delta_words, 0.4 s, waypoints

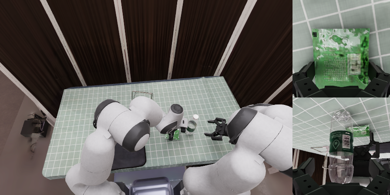R 365 955 432, -79 50 36, -42 -1 -91, 85. L 152 1089 455, 0 100 0, -14 0 -99, 81. Camera 1101, -1 82 57, 100 2 0

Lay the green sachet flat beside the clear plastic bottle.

R right 0 tipaway 0 close 1 L right 0 open 4
